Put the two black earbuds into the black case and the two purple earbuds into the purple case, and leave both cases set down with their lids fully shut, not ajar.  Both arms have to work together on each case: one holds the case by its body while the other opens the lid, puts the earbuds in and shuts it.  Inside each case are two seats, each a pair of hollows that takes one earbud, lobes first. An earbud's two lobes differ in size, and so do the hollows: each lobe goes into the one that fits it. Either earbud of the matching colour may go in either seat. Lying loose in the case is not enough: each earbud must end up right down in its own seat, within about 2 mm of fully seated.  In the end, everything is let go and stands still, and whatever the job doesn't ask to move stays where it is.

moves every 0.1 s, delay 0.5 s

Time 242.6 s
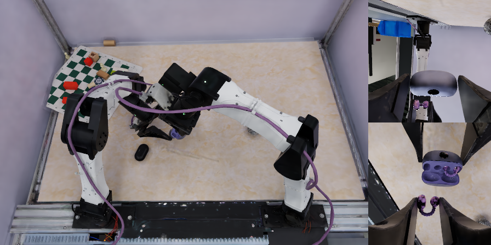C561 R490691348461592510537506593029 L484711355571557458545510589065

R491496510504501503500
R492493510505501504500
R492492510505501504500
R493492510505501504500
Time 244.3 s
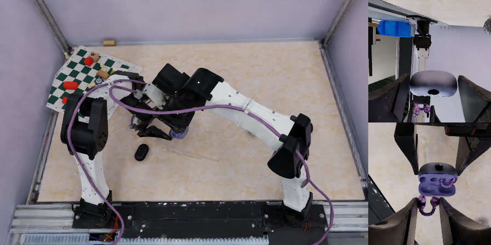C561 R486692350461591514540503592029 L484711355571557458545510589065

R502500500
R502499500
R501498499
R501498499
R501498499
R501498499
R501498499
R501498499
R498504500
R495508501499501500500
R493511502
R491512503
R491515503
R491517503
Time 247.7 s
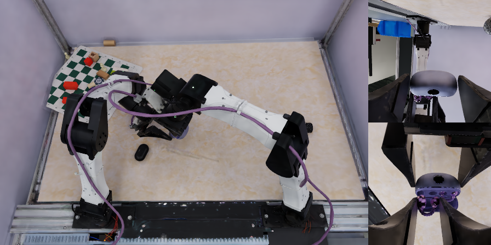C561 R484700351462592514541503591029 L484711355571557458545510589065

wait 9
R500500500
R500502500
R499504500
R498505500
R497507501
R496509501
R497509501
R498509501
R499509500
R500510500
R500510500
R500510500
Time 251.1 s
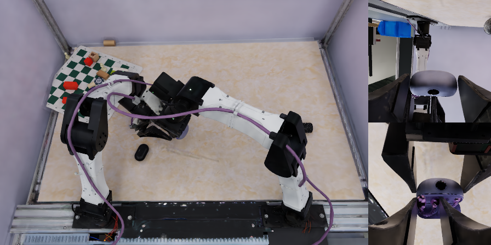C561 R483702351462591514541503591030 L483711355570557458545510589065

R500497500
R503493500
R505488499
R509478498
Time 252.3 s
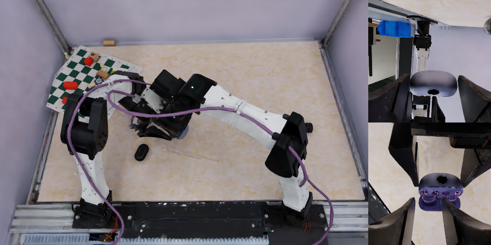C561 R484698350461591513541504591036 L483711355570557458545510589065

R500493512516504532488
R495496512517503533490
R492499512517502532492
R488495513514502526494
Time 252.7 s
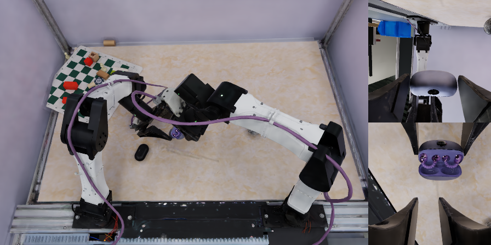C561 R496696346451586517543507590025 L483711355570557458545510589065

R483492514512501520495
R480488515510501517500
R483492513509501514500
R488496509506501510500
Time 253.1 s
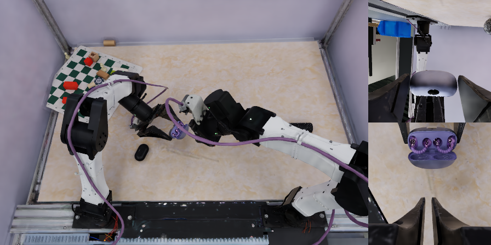C561 R502703345434570527546508589008 L484711355571557458545510589065

R489497509505501508500
R488497508503501506500
R488501508502501504500
R489505506
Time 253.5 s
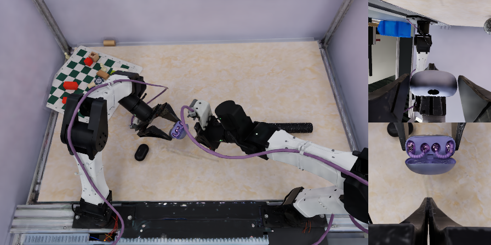C561 R500706346424556533545508589000 L484711355571557458545510589065

R490506505
R491504504
R493502503
R495501503
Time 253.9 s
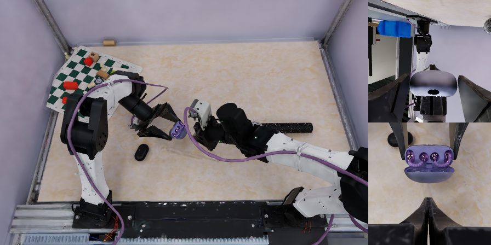C561 R498706348421550536545508589000 L484711355571557458545510589065

R496501502
R497501502
R498502502
R499502502
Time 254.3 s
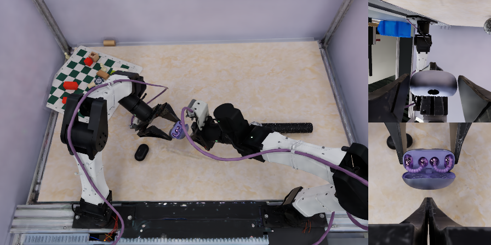C561 R496707349421550535545508589000 L484711355571557458545510589065

R500501502
hold
hold
hold
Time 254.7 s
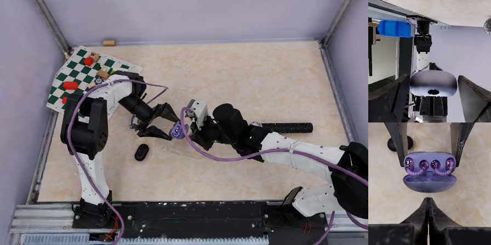C561 R495707349420549536545508589000 L484711355571557458545510589065

hold
R498496501
R497492502
R495488503
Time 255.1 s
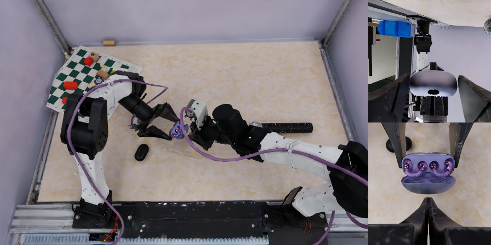C561 R495708350421548537546508589000 L484711355571557458545510589065

R494484505
R493481506
R494482505
R493481505
R492479506
R493481505
R494484504
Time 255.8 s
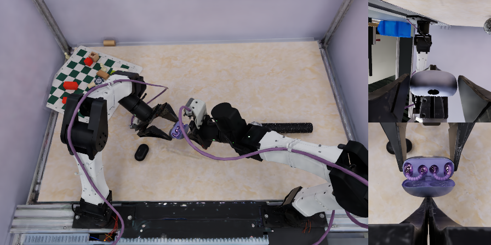C561 R494706350421549536546508589000 L484711355571557458545510589065

R497489503
R498492502
R498492502
R498492502
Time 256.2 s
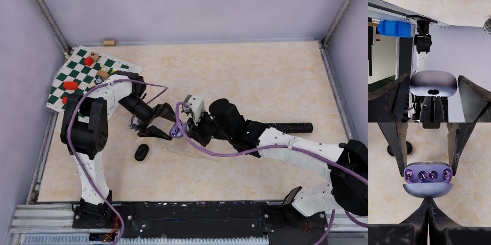C561 R493704351421550536546508589000 L484711355571557458545510589065

R498493502
R499496501
hold
R501502499
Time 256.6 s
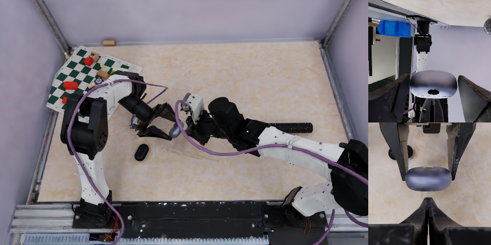C561 R492702351421549536546508589000 L484711355571557458545510589065

hold
hold
hold
hold
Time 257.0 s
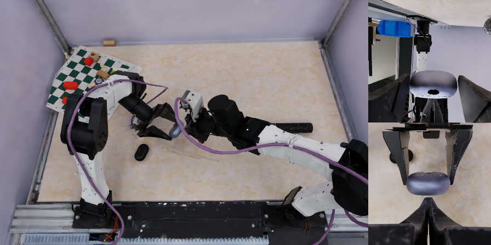C561 R491700352420548537546508589000 L484711355571557458545510589065

L500505500503503507490
L499511499505506514490
R508501496 L498516500508508521490
R516502492 L498519502511509526490
R529499486500499500540 L496520503513508528490
R540496481500499500540 L493521504514507529490
R532493485500499500540 L492521507517505528490
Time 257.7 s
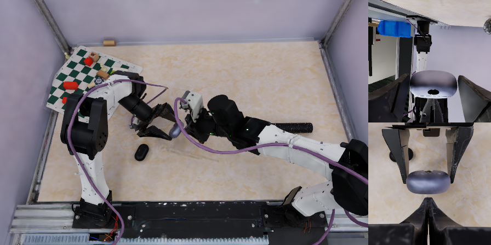C561 R491700352421549536546508589000 L483711355570558458545511589065

R520497490500499500514 L492520511520504527490
R508505494500498498510 L493519514523503525490
R505512494499497497500 L493520515525502525490
R505511495499497497500 L493521515525500524490
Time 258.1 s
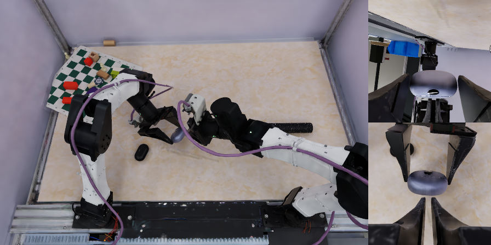C561 R495701349421549536546508589023 L484716353552573455551515585065

R505510495499497497500 L492523514526498524490
R504508496 L492524516526497522490
R503505499 L493523518528496520490
R502501500 L494523521525496515490
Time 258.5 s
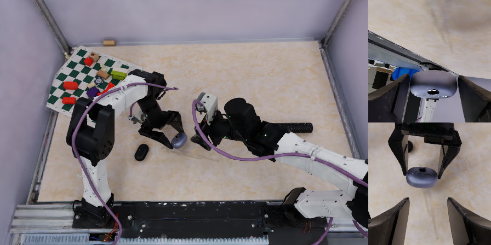C561 R501697348420547538547509588051 L484721352531587462553517583065

L495521523521496511490
L496517524517496507490
R500498501 L497515523514496505490
L498514520512497504490
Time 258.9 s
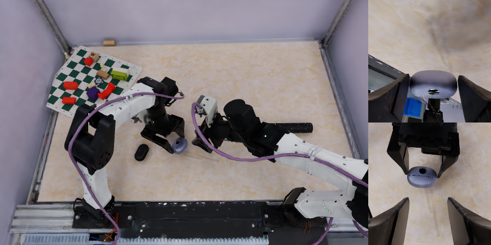C561 R501699347421550535545509589052 L483726350512597478553513584065

L498513518510498503490
L499512517509498503490
L499513515508499503490
L498514514507499503490
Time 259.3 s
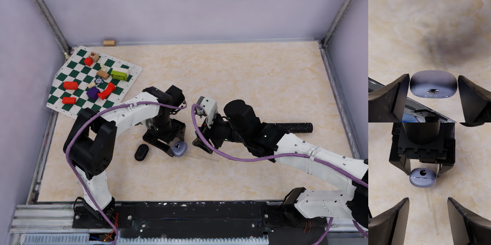C561 R502700346421550535544508589052 L482732350503599489551508586065

L498513513507499503490
L498512513506499503490
L498510513506499503490
L497509512506499504490
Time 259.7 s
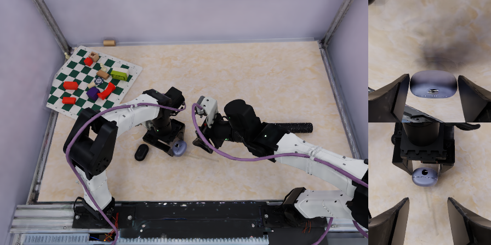C561 R502700347421550535545508589052 L482734352502600493550505587065

L497509512506499504490
L497510512506499504490
L497509510505499503490
L498507507503500503490
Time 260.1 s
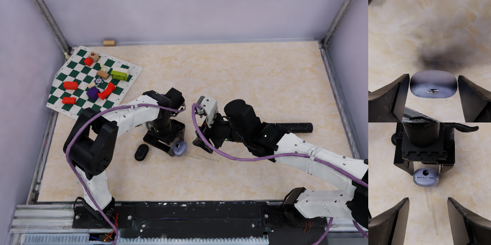C561 R502700347421550535545508589052 L482735352503600494549504587065

L499504504
L500501502
hold
L501498501
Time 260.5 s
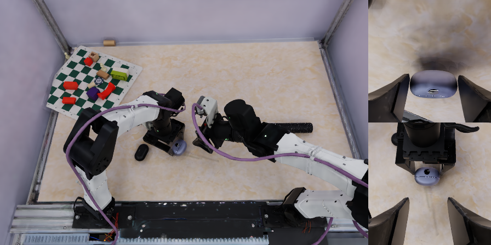C561 R502700347421550535545508589052 L482736353501600496549503587065

L501498501
L501498501
L501498501
L501498501
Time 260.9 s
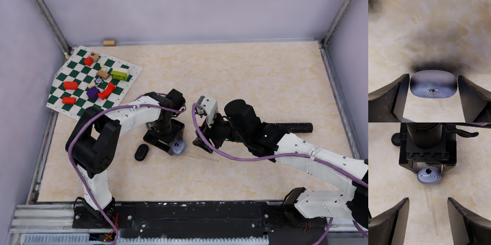C561 R502700347421550535545508589052 L481738355499600498549502587065

L502498501
L502498501
L502498502
L502498502
L502498502
L501498501
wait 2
L500500500500500499523
L500500500500500499523
L500500500500500499522
hold
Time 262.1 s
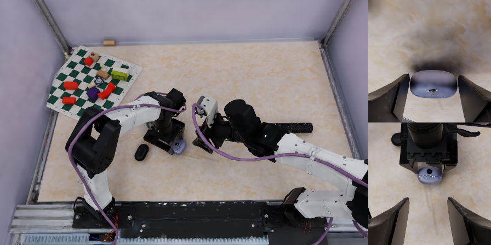C561 R502700347421550535545508589052 L481738355499600499549502587065

hold
hold
hold
L500478498
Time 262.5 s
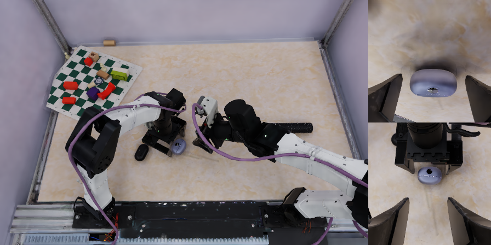C561 R502700347421550535545508589052 L481738355499600499549502587086

L500457498
L500437499
L499424498
L494445493
L491472488496500504500
L489494485494500505500
L491501488495500504500
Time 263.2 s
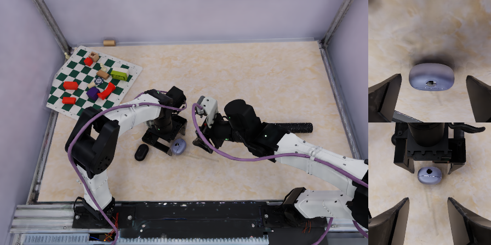C561 R502700347421550535545508589052 L483733356500600499549501587087

L494500493497500503500
L496500495498500502500
L497500496
L498500498
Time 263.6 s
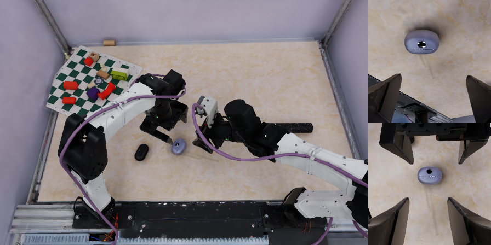C561 R502700347421550535545508589052 L484716358503600503549496587087

hold
hold
hold
hold
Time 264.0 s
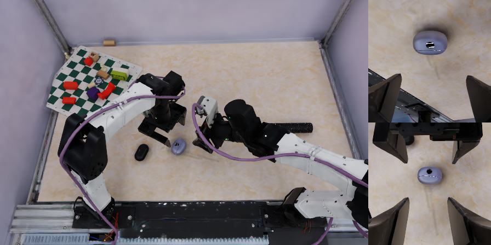C561 R502700347421550535545508589052 L482716356501600500549500587087

hold
hold
hold
hold
